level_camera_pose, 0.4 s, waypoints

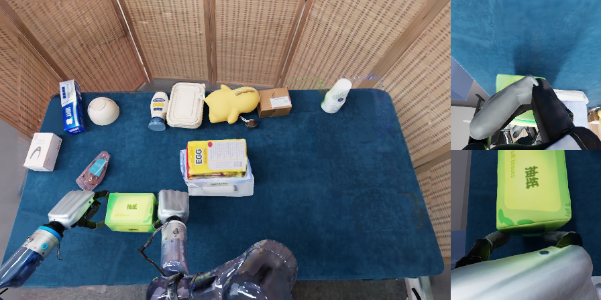R -190 741 105, -60 79 -15, 3 21 98, 43, tips 1 91 123, -5 128 145, -20 74 102, -28 70 78, -43 71 65. L -342 744 111, 67 74 -5, -1 8 100, 43, tips 3 89 124, 19 131 143, 28 80 100, 37 74 77, 49 74 66. Camera 854, 1 92 39, 100 -1 0
R453685276440579485503521598043t500500500i500500500m500500500r500500500l500500500 L414686278567574495499508600043t500500500i500500500m500500500r500500500l500500500

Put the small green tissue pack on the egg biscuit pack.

R463663284438577484500521598042 L429664284568573495500507600042
